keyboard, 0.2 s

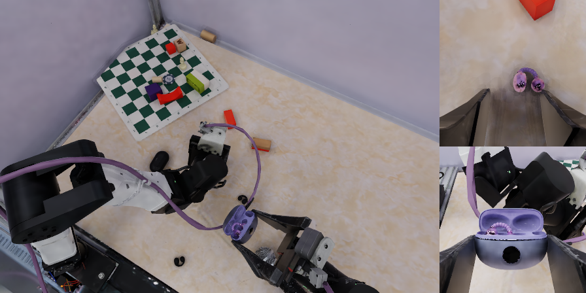R 58 545 68, -81 -11 57, 58 1 82, 65. L -15 728 303, 24 44 87, 96 4 -29, 46. Camera 753, 1 92 40, 100 -1 0

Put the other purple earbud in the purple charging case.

R> x41 L> d1 f5 w2
